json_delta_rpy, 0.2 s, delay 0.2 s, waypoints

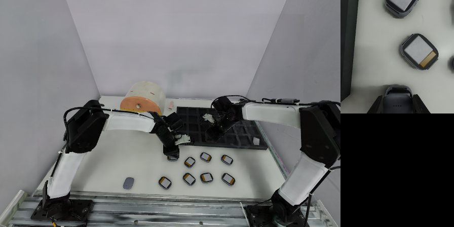R 328 -207 90, 23 23 -94, -70 71 0, 67. L 255 -28 42, 3 -39 -92, -100 -6 0, 40. Camera -174 2 672, 75 1 -66, 2 -100 2

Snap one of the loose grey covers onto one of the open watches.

{"right": {"position": {"x": 0.0, "y": -0.5, "z": -0.3}, "rotation": {"roll": 0.0, "pitch": -0.1, "yaw": -0.1}}, "left": {"position": {"x": -12.5, "y": 18.3, "z": -38.8}, "rotation": {"roll": 5.1, "pitch": 3.4, "yaw": -0.7}, "grip": 0.37}}
